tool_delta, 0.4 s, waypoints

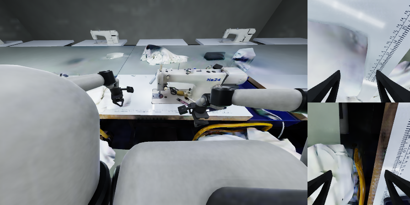R 235 448 283, 0 100 -1, -3 1 100, 89. L -241 441 419, 1 100 0, 35 0 -94, 59. Base. Camera 773, -1 73 69, 100 1 0

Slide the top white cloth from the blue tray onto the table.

L501498525500499499499 B500500500
